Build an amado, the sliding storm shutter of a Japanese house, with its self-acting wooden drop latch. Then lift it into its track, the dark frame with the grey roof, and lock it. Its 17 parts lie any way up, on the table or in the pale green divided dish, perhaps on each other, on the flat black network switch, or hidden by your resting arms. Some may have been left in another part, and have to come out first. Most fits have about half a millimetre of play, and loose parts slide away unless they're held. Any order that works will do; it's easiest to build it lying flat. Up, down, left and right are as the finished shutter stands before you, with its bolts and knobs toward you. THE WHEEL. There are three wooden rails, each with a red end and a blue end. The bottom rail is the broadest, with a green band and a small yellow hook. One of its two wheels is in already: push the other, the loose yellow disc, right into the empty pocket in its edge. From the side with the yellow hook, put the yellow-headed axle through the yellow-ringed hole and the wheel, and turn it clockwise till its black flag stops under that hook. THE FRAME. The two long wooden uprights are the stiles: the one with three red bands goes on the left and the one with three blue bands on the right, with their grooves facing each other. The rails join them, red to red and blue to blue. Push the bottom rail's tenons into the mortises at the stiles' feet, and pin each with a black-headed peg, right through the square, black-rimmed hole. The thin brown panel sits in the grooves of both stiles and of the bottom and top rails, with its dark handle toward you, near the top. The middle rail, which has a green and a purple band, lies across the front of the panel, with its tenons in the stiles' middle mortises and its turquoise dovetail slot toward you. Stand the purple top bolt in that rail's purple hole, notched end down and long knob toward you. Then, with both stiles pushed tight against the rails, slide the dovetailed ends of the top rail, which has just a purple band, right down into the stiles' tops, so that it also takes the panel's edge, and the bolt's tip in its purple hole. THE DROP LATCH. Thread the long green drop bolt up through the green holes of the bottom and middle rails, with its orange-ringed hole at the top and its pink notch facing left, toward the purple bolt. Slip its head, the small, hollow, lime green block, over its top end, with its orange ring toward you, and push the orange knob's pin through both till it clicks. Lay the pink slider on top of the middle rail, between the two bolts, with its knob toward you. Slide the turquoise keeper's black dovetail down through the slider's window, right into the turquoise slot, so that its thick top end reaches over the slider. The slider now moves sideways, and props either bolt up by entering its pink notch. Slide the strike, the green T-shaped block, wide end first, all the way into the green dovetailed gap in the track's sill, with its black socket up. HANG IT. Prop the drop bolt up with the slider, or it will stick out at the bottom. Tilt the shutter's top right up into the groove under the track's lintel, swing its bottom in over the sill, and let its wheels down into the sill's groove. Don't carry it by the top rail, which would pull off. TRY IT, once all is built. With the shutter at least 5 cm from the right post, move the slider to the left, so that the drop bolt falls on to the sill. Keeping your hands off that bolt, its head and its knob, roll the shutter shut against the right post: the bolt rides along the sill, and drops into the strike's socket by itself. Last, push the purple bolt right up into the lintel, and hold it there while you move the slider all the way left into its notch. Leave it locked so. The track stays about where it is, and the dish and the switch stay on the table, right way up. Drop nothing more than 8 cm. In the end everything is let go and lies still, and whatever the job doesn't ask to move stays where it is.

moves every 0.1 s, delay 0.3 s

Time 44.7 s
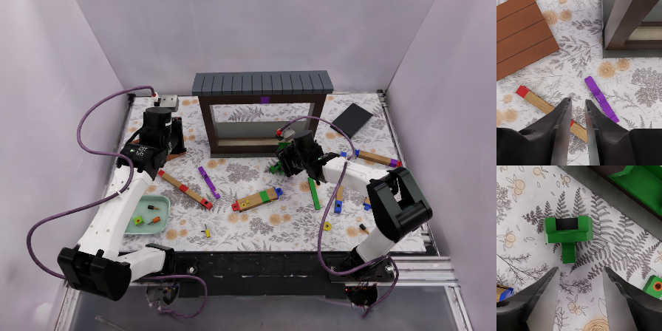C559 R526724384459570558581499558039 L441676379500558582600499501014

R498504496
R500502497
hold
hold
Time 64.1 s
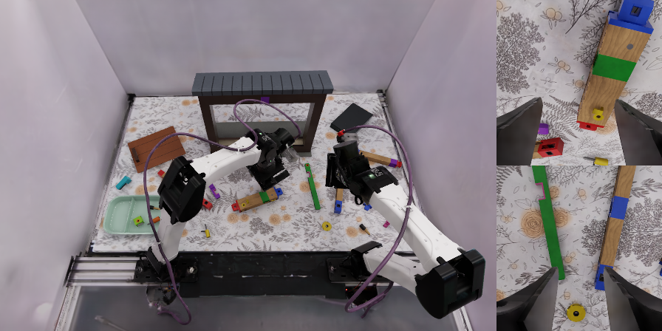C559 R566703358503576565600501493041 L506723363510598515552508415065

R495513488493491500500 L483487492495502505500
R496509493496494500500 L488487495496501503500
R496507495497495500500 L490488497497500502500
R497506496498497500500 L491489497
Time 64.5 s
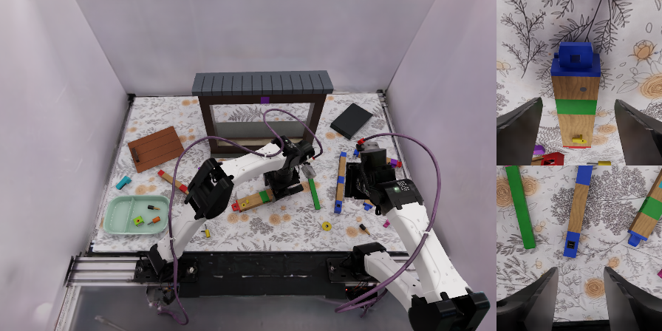C559 R574702348503580560600500495041 L514731358503600504537503407065

R499504497 L493492497
R500502498 L496493497
L499494498
L501495499
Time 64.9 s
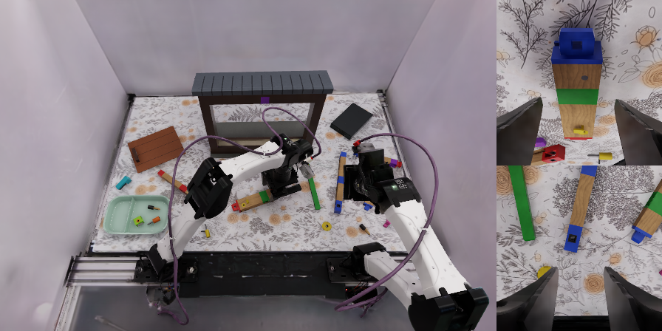C559 R573704347501582557600499499041 L512730358500600501536501407065

L502497501
L502499501
L502501501
L502501501
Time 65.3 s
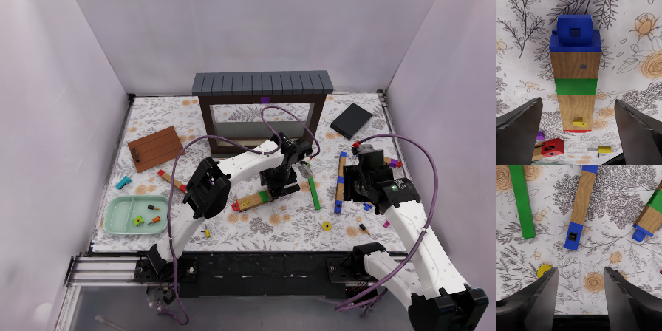C559 R573704347501582557600499499041 L511728357500600500536500407065

L502501501
L502501501
hold
L501502500
L500502500
L500502500
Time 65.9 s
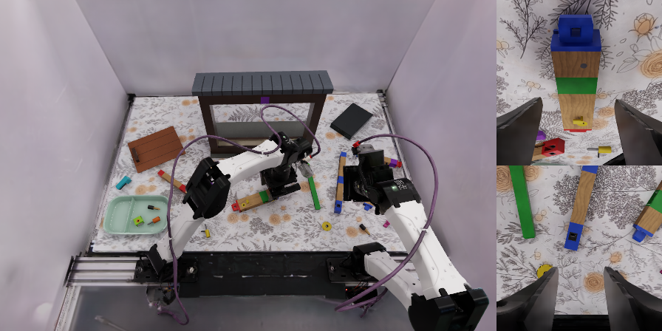C559 R573704347501582557600499499041 L511728357501600501536501407065

L500502500
L500502500
L500502500
L500502499
L500511499
L500518499
L500523499
L499521499
L500519500
L500519500
L499520498
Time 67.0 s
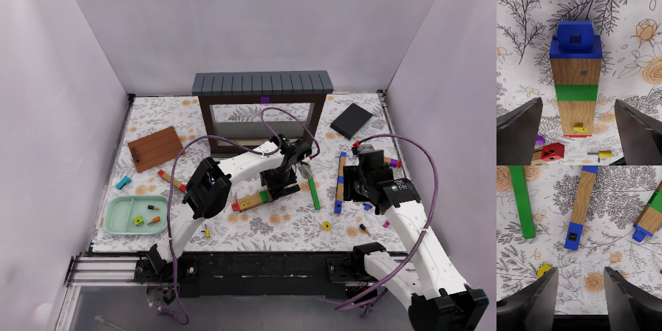C559 R573704347501582557600499499041 L511730357501600501536501407065

L499521497
L498519498
L498519498
L497521498498500503500
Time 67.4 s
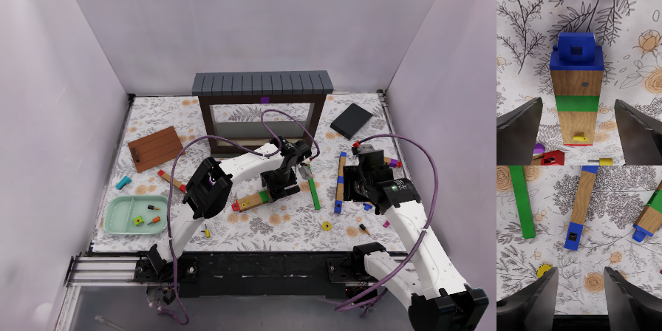C559 R573704347501582557600499499041 L512733358502600502536501407065

L497521497498501503500
L496521497498501503500
L495520496498500504500
L495519496497500504500
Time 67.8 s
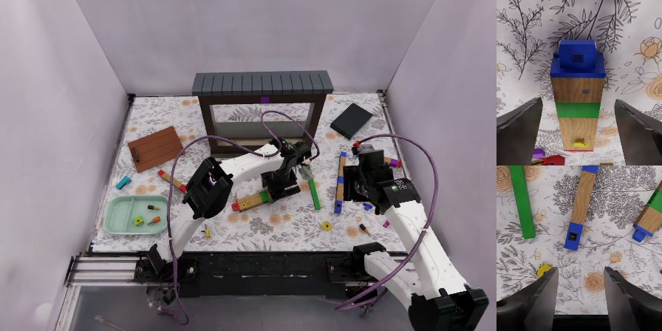C559 R573704347501582557600499499041 L512734358503600503536501407065

L496517496498500503500
L495517497498500503500
L496515497498500503500
L497510498
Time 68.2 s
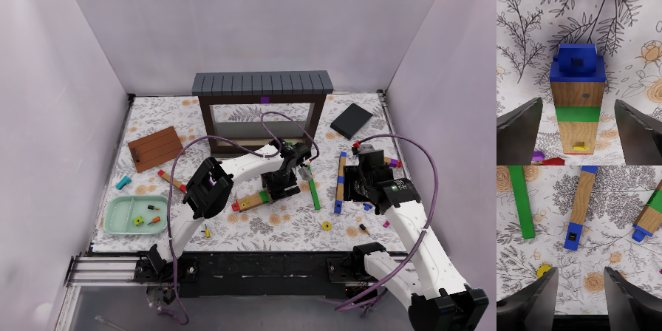C559 R573704347501582557600499499041 L512735358503600503536501407065

L499504499
hold
L500497500
L500497500
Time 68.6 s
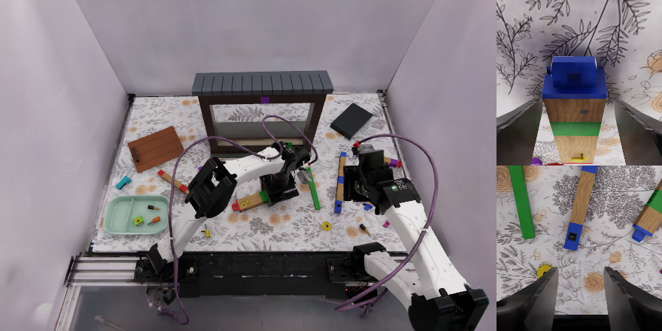C559 R573704347501582557600499499041 L511739357500600500536500407065

L500497500
L501495501
L502494501
L501494501
L502494502
L502495502501500499460
L503495502501500499460
L503495502501500499460
L502495502501500499461
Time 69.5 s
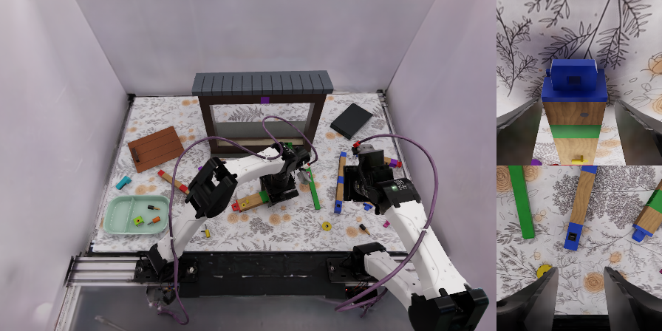C559 R573704347501582557600499499041 L511740357500600500536500407060

L502495502501500499461
L502495503501500499461
L503495503
L503496503
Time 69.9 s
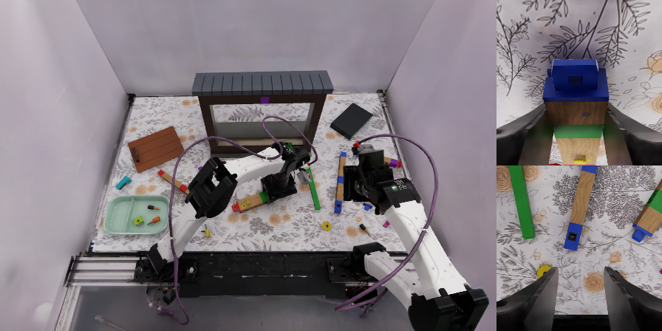C559 R573704347501582557600499499041 L511740357500600500536500407040

L501497501
hold
L498500499
L498500499
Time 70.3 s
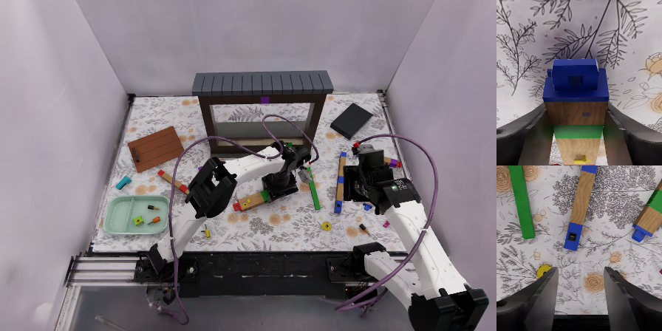C559 R573704347501582557600499499041 L512738358501600501536501407040

L498500499
L498500499
L498500499
L498500499
L499500499
L499500498
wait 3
L500488499
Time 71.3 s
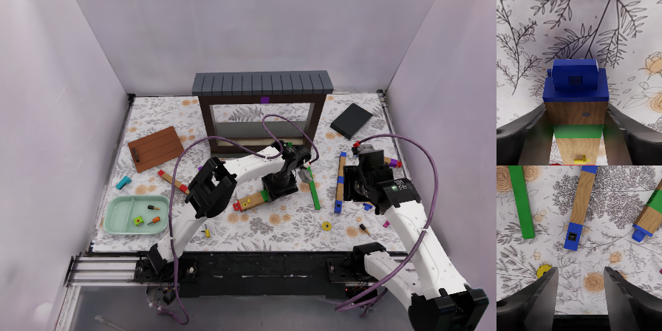C559 R573704347501582557600499499041 L512738358501600501536501407040

L501475499
L497465501500489499490
L494460504500477498490
L485465505499460499490
L478466507499448499490
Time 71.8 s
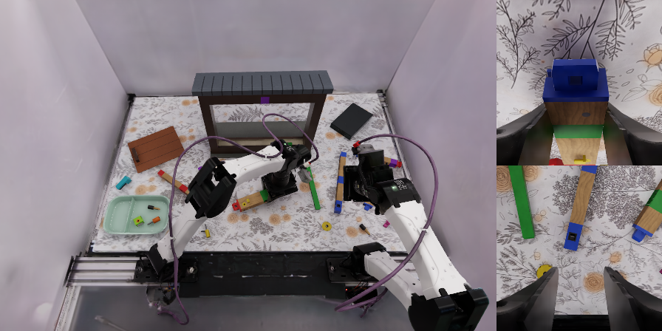C559 R573704347501582557600499499041 L512736357500600501537500407040

L476469511500439498490
L477472511501435497490
L478480509501433498490
L478490506500433499490
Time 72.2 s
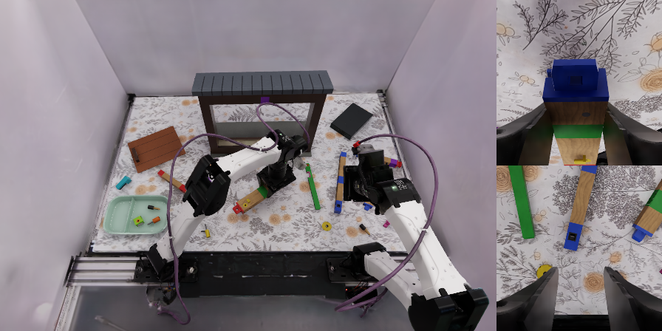C559 R573704347501582557600499499041 L508729359499600500564500423040

L479501507499433499490
L481507509500434498490
L485511512502437497490
L489512515504441497490
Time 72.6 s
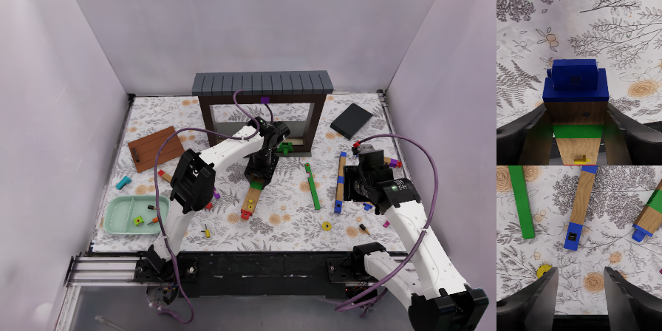C559 R573704347501582557600499499041 L500724362499600500596501474040

L493514516505445496490
L494518517505449496490
L498523515505463496490
L502525514505476496490
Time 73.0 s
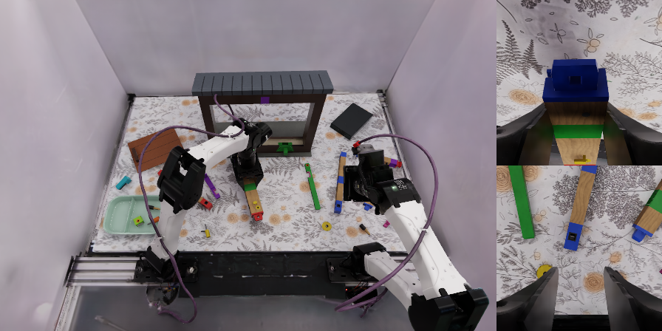C559 R573704347501582557600499499041 L493728363497600496595504530040

L506517513506487496490
L507509510505493497490
L505504509504496497490
L503503506503497498490
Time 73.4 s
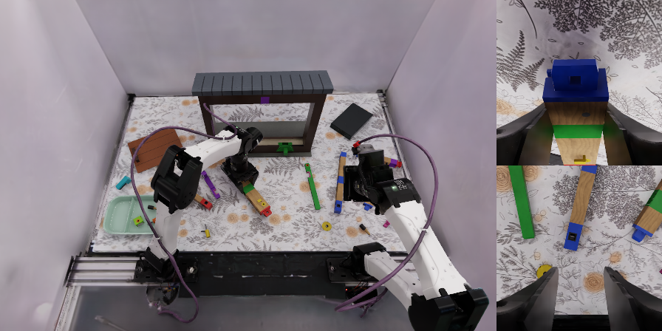C559 R573704347501582557600499499041 L490735365497600497580504560040

L502503505502498499490
L501503504502498499490
L500502503
L499502501
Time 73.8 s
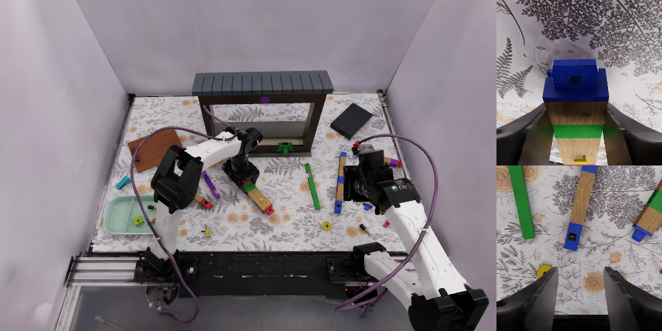C559 R573704347501582557600499499041 L491736366499600499578501563040

hold
hold
L500498501
L499498501
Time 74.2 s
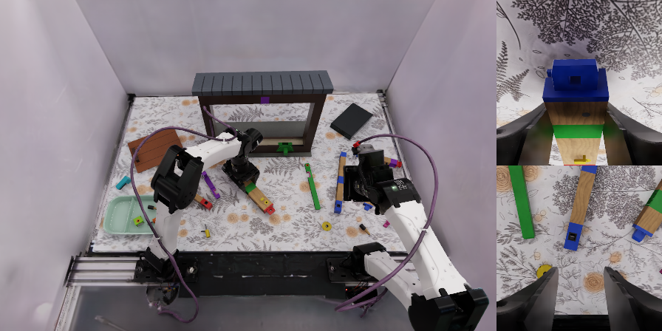C559 R573704347501582557600499499041 L491737366500600500577500564040

hold
hold
hold
hold
hold
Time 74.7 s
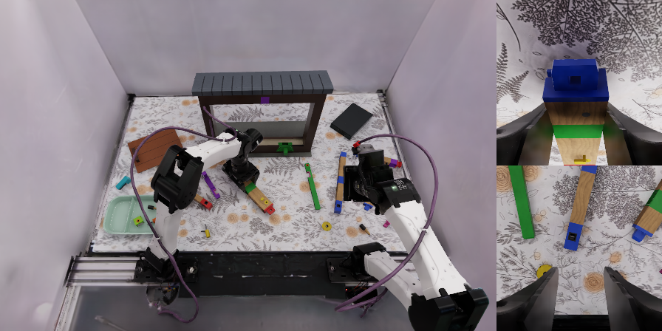C559 R573704347501582557600499499041 L491737367500600501577500564040

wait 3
L501503500
L501506499
L501509499
L501511499
L501510499
L502508500
L501507500
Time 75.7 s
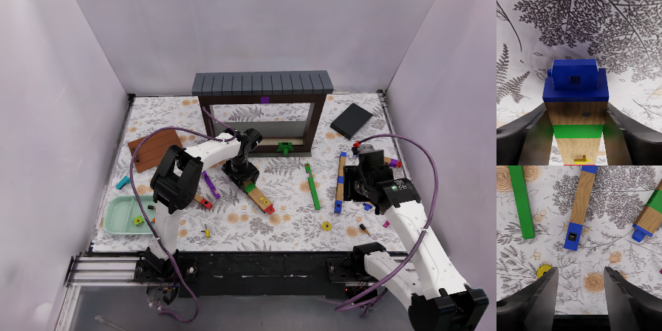C559 R573704347501582557600499499041 L491737367500600501577500564040

L501506499
L501506499
L501506499
L500506499
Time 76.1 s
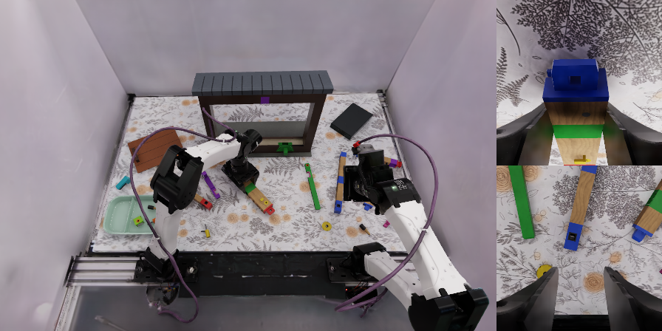C559 R573704347501582557600499499041 L491738367500600502577499564040

L500506498
L500506498
L500506498
L500505498
L500504498
L500502499
hold
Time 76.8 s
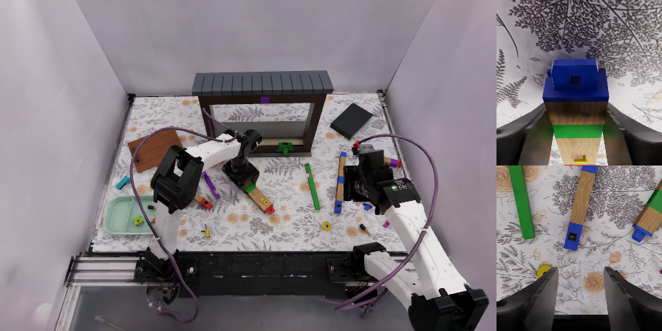C559 R573704347501582557600499499041 L491739367500600501577499564040

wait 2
R492517491488508506500
R484533482477516512500
R476549473466525515515 L500500500500500500514
R471557465459530516515 L500500500500500500509
